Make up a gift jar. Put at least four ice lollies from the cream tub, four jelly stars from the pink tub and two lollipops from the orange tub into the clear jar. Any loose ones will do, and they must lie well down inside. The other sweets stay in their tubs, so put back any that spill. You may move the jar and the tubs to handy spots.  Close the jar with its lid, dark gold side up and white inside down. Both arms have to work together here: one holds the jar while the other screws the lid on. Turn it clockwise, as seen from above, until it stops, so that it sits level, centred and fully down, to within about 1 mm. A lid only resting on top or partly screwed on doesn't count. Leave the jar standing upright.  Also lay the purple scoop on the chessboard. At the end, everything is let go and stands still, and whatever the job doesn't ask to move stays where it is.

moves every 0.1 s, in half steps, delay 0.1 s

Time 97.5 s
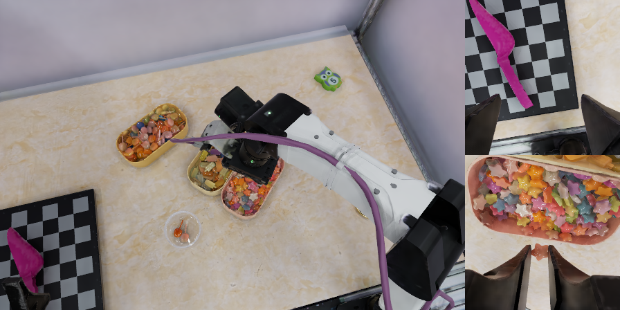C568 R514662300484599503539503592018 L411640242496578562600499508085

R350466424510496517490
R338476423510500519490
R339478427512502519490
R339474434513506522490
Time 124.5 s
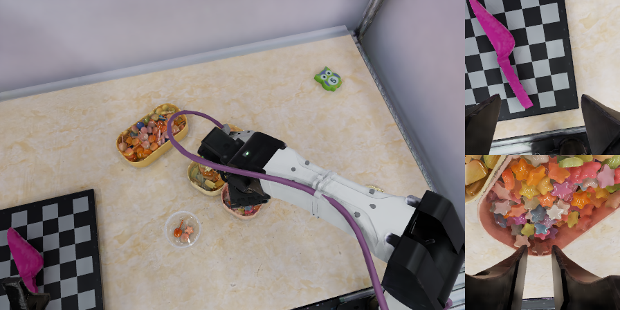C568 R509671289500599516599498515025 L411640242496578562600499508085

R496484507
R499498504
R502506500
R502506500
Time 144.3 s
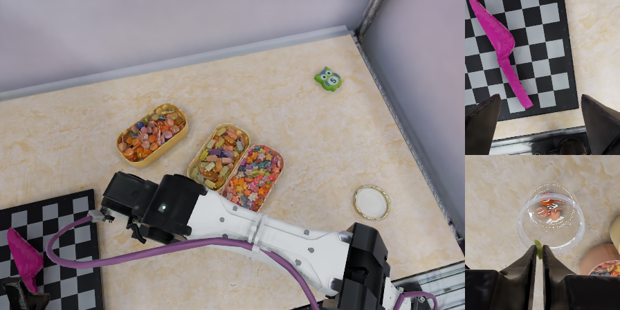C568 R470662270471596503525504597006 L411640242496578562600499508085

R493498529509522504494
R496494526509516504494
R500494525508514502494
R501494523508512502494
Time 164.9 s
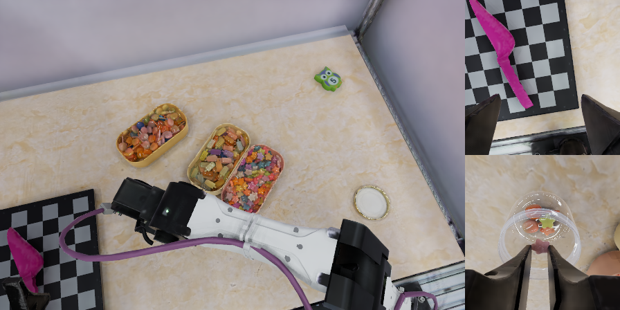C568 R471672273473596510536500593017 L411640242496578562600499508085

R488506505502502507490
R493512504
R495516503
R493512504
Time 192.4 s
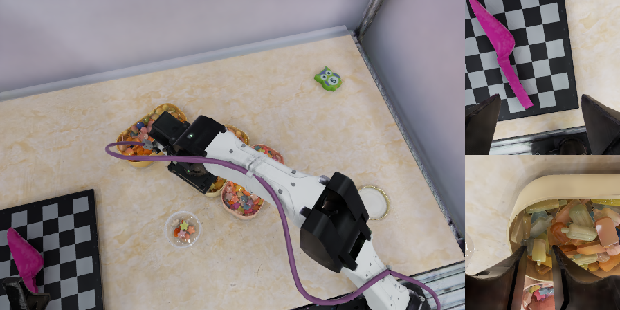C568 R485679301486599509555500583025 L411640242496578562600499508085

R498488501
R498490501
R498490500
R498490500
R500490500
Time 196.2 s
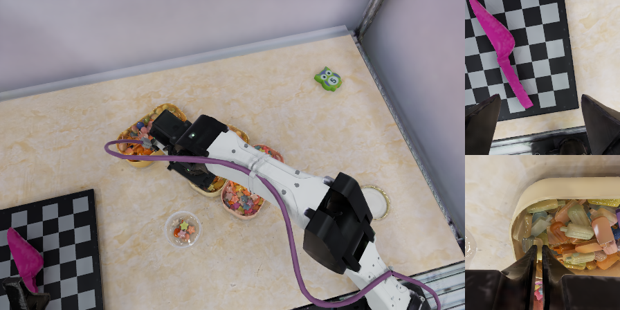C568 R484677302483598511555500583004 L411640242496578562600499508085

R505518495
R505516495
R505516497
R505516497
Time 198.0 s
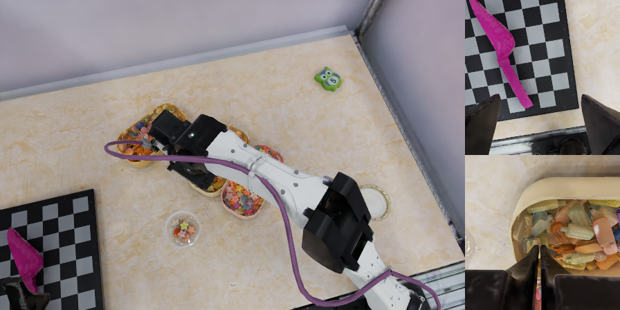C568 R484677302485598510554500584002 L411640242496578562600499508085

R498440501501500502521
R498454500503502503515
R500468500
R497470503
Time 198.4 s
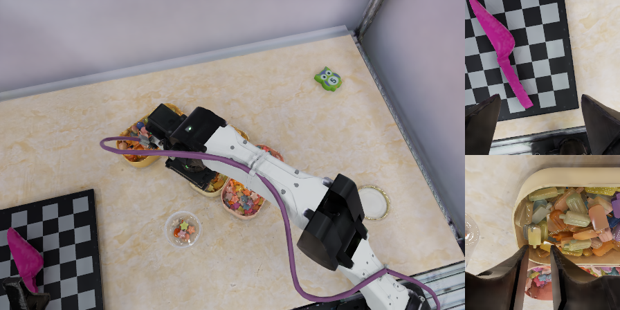C568 R485673301486599508554501584022 L411640242496578562600499508085

R495470505505502505500
R492470506504502507500
R490472506504502507500
R493478504503502505500
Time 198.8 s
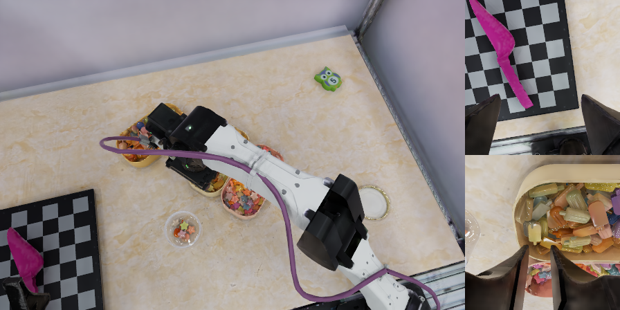C568 R485672301486599508554501584022 L411640242496578562600499508085

R495482503
R500488502
R502496500
hold
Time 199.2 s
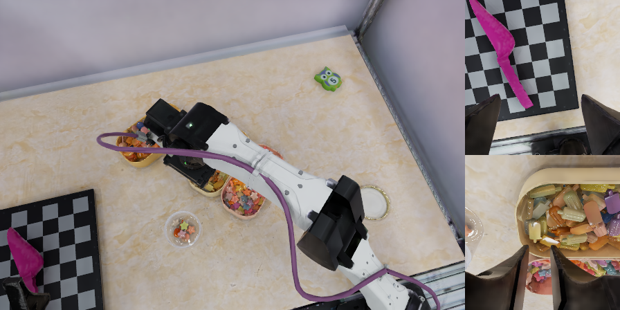C568 R484669302485598509554500584022 L411640242496578562600499508085

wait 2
R501502496497500503500
R499502496495498505500
R500504492487496509500
R496502491482494514500
R498506491482494514500
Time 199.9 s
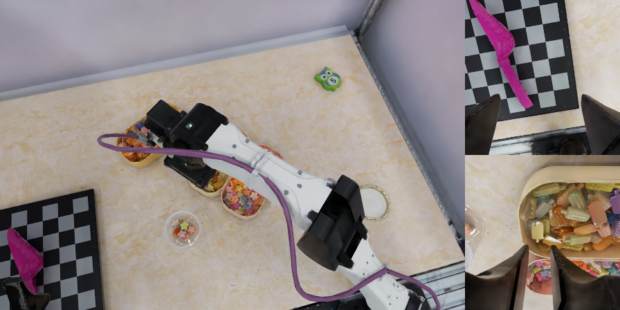C568 R484670301484598506554503584022 L411640242496578562600499508085

R499510496484494515500
R499516496489494512500
R495514497493494511500
R491508502500494510500
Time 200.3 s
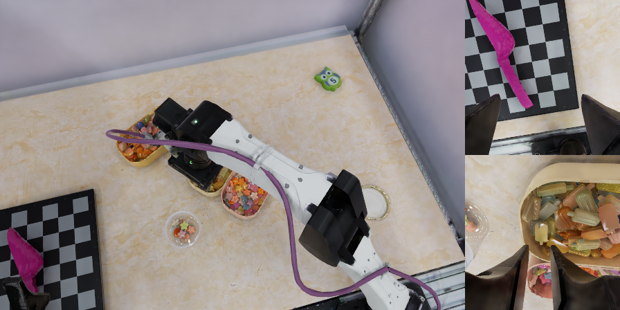C568 R485673300481598498554512583022 L411640242496578562600499508085

R491504504501494511500
R492506506504494509500
R492512506502494509500
R492512506502494507500
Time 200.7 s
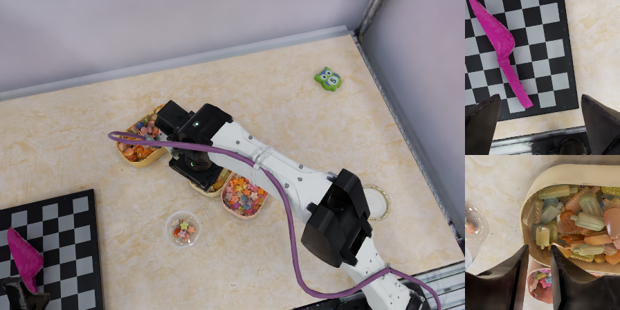C568 R485675299480598498554513583022 L411640242496578562600499508085

R492510506501494506500
R492510506501494506500
R494510507501494506500
R492510506501494506500
R492510506501496506500
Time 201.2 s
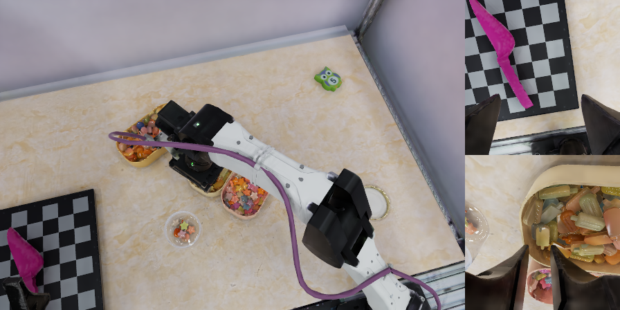C568 R485675299479598498554513583022 L411640242496578562600499508085

R494510507501496504500
R495510505
R495510505
R495510505
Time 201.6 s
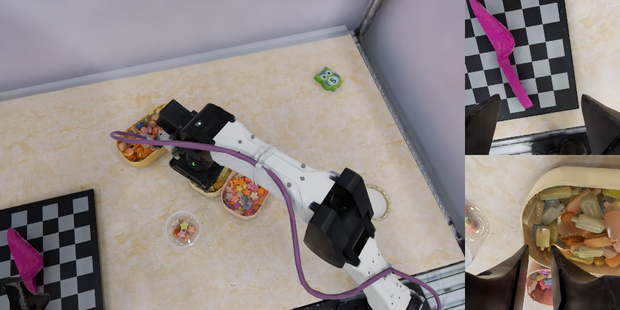C568 R485675299478597497552515584022 L411640242496578562600499508085

R495510505
R494504507502500500490
R493498511502500500490
R495498513502500500492
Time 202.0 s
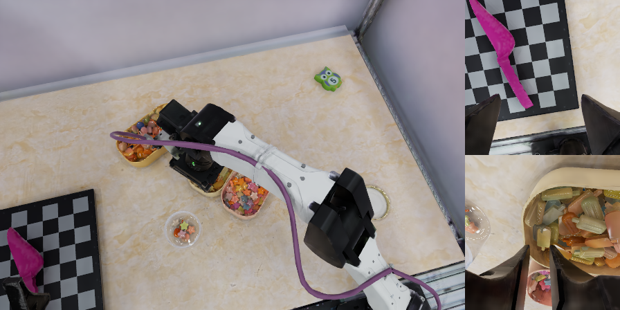C568 R484675299477597497552515584017 L411640242496578562600499508085

R499498512
R501504511501500496507
R504510507501500496507
R505514505499502496505
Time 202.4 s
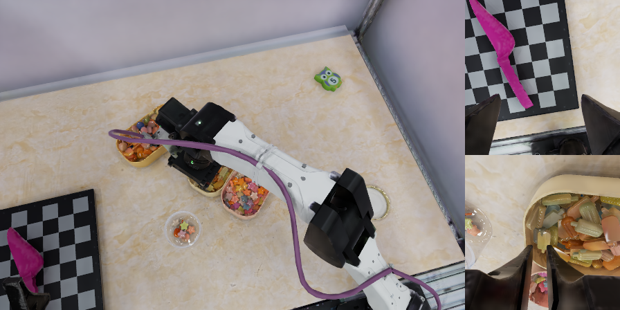C568 R483674300475597498551515585017 L411640242496578562600499508085

R505518503
R508518502499502494500
R511518499498502493500
R513516499498502493500
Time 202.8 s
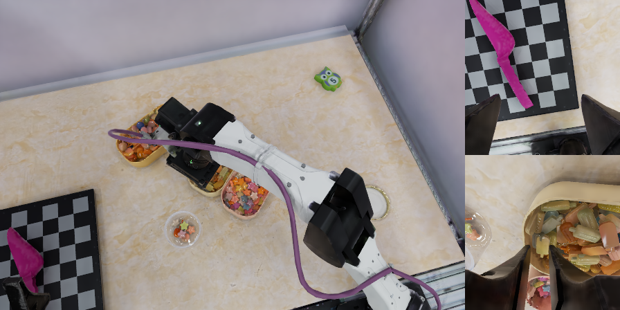C568 R482674301473596499550515585019 L411640242496578562600499508085

R513514497496502491500
R513512497496502491500
R513510497496502491500
R513508497498502493500
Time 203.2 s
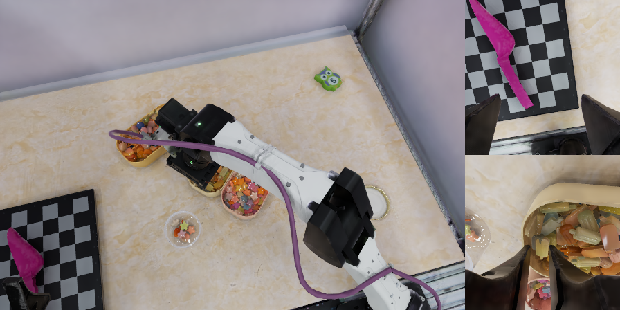C568 R482675301474597499551515585019 L411640242496578562600499508085

R510504500499502494500
R506498501
R504498501
hold
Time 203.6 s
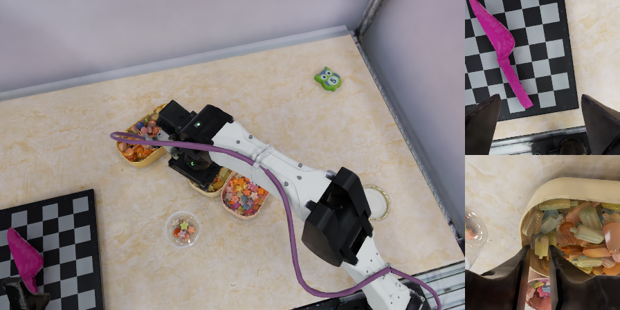C568 R483676300477597497551515585019 L411640242496578562600499508085

hold
R497498503
hold
hold
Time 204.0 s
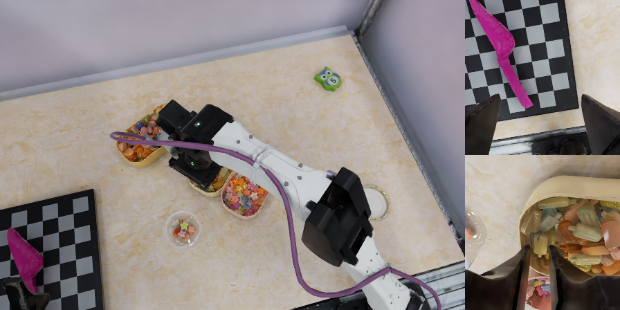C568 R483676301477597498551514585019 L411640242496578562600499508085

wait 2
R500506498
R502512499
R502514499
R503518497
R505524495
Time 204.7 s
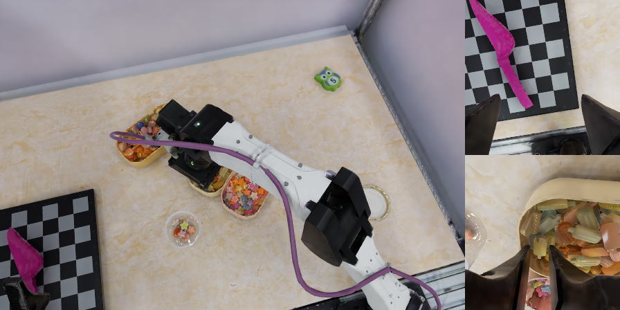C568 R483676301477597498551514585019 L411640242496578562600499508085

R505520495
R503512497
R502508499
R502508499
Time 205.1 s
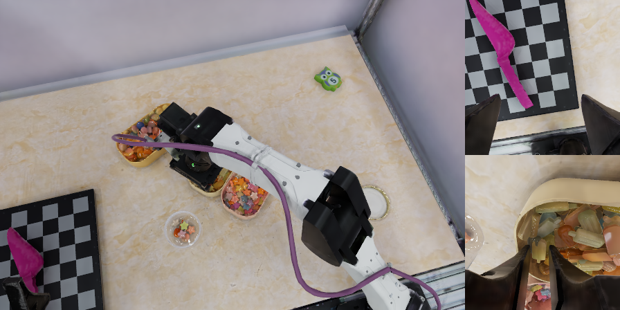C568 R484678300477597497551514585019 L411640242496578562600499508085

R502508499
R502508499
R502508499
R502508499
R502508499
R502508499
R502508499
R502508499500500502486
R502506499500500502486
R501506496500500502492
R501506496500500502493
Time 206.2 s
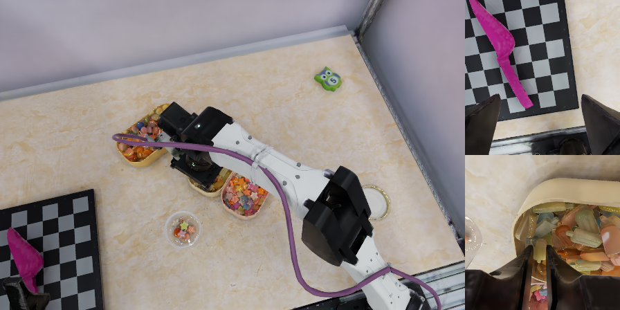C568 R484678301478597498552514585013 L411640242496578562600499508085

R501506496500500502493
R501506496500500502493
R501506496
R501506496
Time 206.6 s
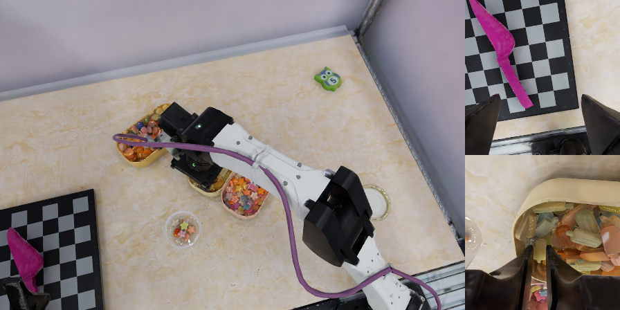C568 R484678301477597498552514585013 L411640242496578562600499508085

R501506496
R501506496
R501506496
R501506496
R501506496
R501506496
R501502496
R501500496
R501490496
R501482496
R501472496
R501464496
R500464498
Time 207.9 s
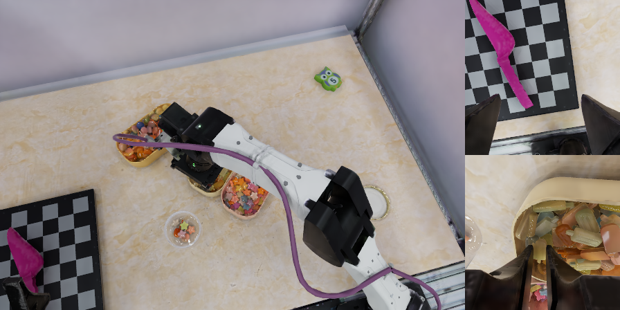C568 R484678301477597498552514585013 L411640242496578562600499508085

R500472498
R501482496
R501484496
R501484496
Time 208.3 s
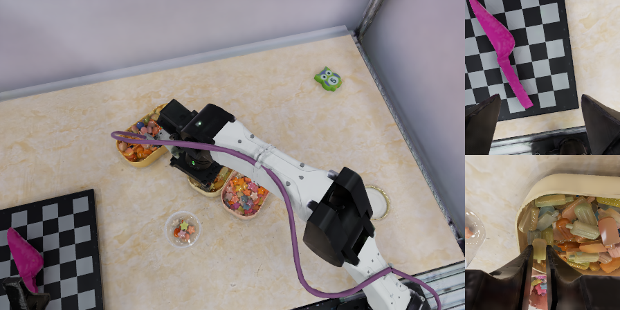C568 R484676301477597498552514585013 L411640242496578562600499508085

R499484498
R498486500
R498488500
R498490500
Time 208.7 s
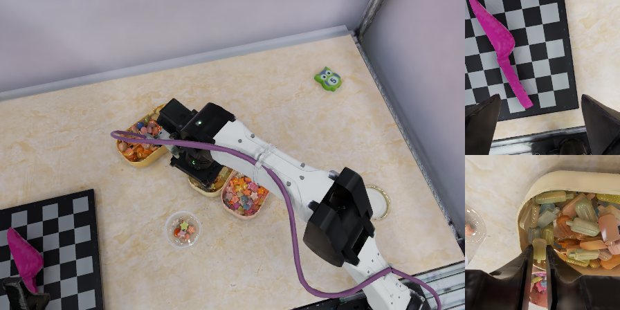C568 R484675301477597498552514585013 L411640242496578562600499508085

R499494498
R499494498
R498494500
R498494500
R498494500
R498494500
R498494500
R498494500
R498496500
R498496500
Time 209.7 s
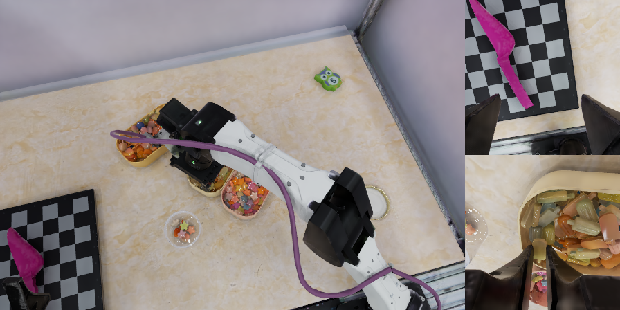C568 R484675300477597498551514585013 L411640242496578562600499508085

R500496500
R500496500
R500496500
R500496500
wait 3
R500504500
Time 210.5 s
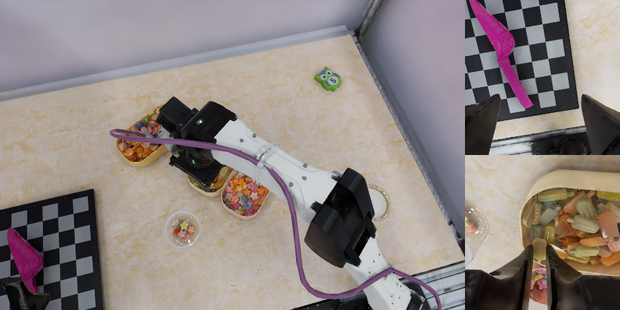C568 R484673301476597498551514585013 L411640242496578562600499508085

R500506500
R500506500
R500488500504498501490
R500470500508498502490
R500434502517496504490
R500402502527494507490
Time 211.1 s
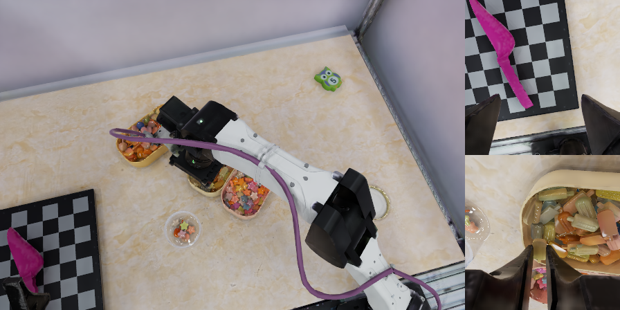C568 R484672301475597499551514585013 L411640242496578562600499508085

R499404498524494504490
R498420491518494500490
R469458441513488497490
R446492392512480493490
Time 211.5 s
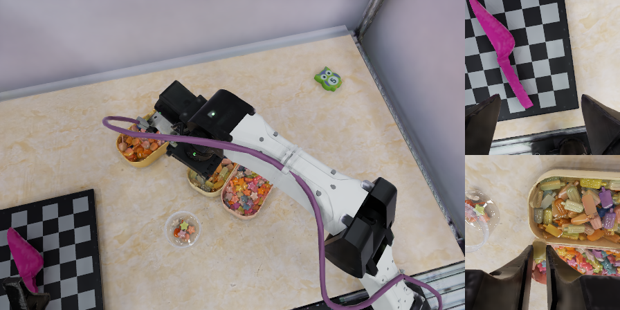C568 R483657302469595508550509586013 L411640242496578562600499508085

R429506353512474493490
R416506339514474495490
R431524386513482499490
R455548440512494501490
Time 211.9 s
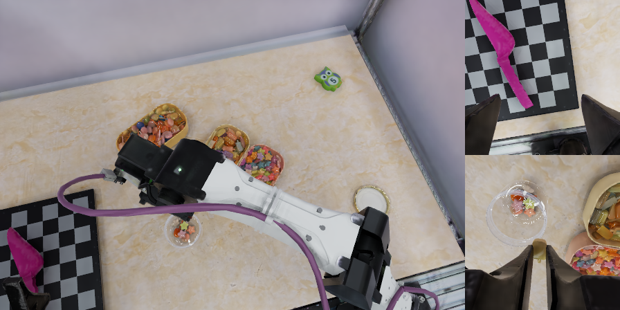C568 R473657278470595506536506593013 L411640242496578562600499508085

R481548485511502499490
R494530515510506500490
R487506519512504503490
R490502516510504502490
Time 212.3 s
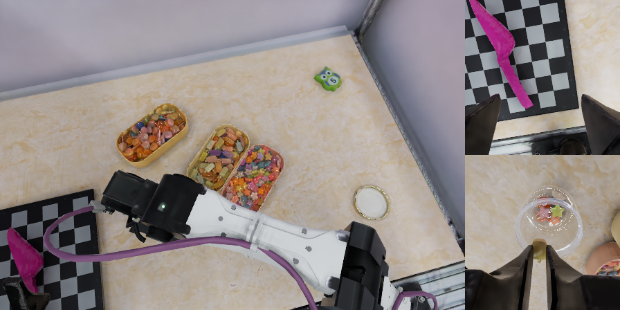C568 R470662271470595506534504594013 L411640242496578562600499508085

R497504514508504500490
R497504512508502500490
R500504510506502499490
R501504504
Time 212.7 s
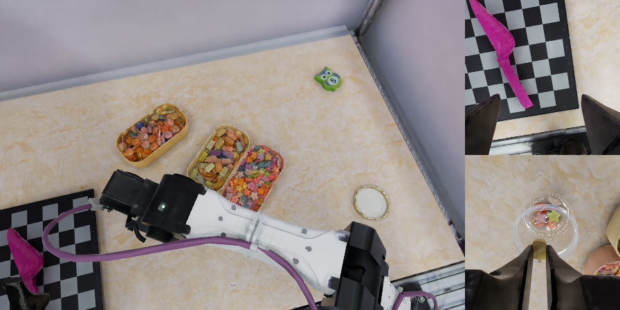C568 R469662273469595509535502594013 L411640242496578562600499508085

hold
hold
hold
hold
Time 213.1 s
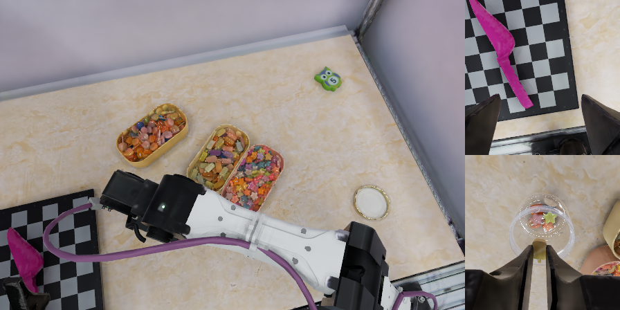C568 R469663274470595511535501594013 L411640242496578562600499508085

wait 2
R500514500
R502528500
R502542500
R498540501
